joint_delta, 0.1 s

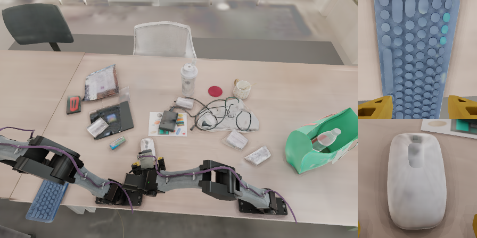R joints 87 137 102 -33 51 60, 156 198 45, 79 20 -59, 26 -97 2, 89. L joints 78 102 86 -76 2 79, 70 618 131, 3 -5 -100, -2 -100 5, 42. Camera -139 36 912, 53 3 -85, 6 -100 0

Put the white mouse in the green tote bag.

R498500495507498496501 L500500500500500500501
